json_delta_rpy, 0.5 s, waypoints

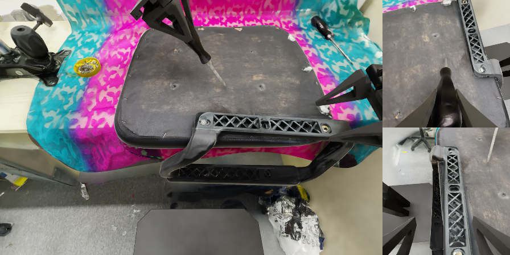R 388 -224 142, 6 77 -64, 100 -8 0, 74. L 541 35 214, -10 -62 -78, -97 22 -5, 24. Base. Camera 218 27 401, 51 0 -86, 0 -100 -1

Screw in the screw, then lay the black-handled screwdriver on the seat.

{"right": {"position": {"x": 1.5, "y": -0.5, "z": 1.2}, "rotation": {"roll": 0.1, "pitch": -0.1, "yaw": -0.1}, "grip": 0.75}, "left": {"position": {"x": 23.2, "y": 9.1, "z": -29.4}, "rotation": {"roll": -5.5, "pitch": 4.0, "yaw": 8.0}, "grip": 0.00}}
